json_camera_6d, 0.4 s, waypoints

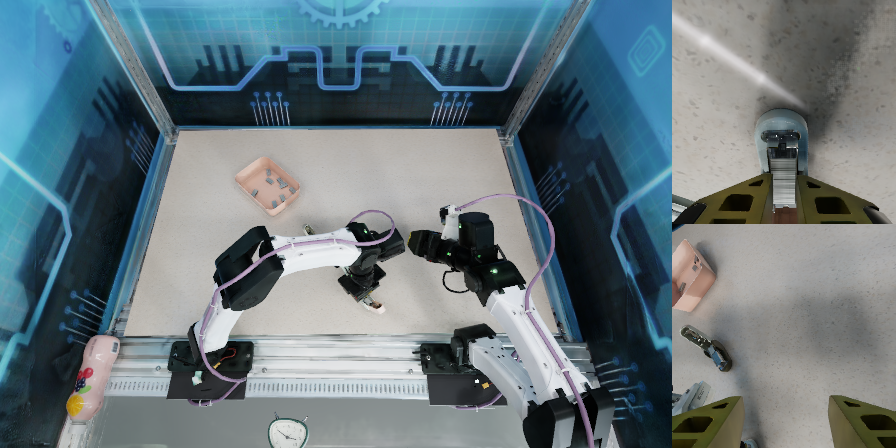R 201 39 888, -45 -23 86, 86 15 49, 42. L 71 181 950, 10 62 78, 80 -52 31, 11. Camera 944, 0 -50 -86
{"right": {"position": [0.201, 0.039, 0.888], "rotation": [0.241, -0.961, -0.135, 0.858, 0.146, 0.492], "gripper": 0.042}, "left": {"position": [0.071, 0.181, 0.950], "rotation": [-0.595, -0.593, 0.542, 0.798, -0.517, 0.310], "gripper": 0.011}}

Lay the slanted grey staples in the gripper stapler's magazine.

{"right": {"position": [0.201, 0.039, 0.887], "rotation": [0.243, -0.961, -0.135, 0.859, 0.148, 0.491], "gripper": 0.042}, "left": {"position": [0.064, 0.175, 0.951], "rotation": [-0.606, -0.588, 0.536, 0.789, -0.531, 0.308], "gripper": 0.006}}
